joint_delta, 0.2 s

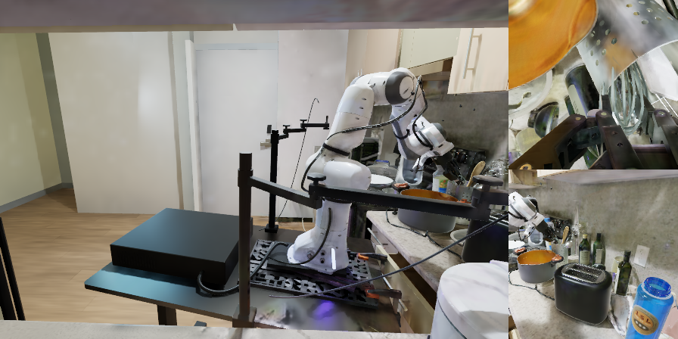R joints 41 17 0 -112 -57 148 120, 569 428 358, 64 -1 -77, 44 82 36, 29. Camera -57 -921 687, -23 94 -23, 97 24 0

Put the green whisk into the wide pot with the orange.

R488471504487521507472471
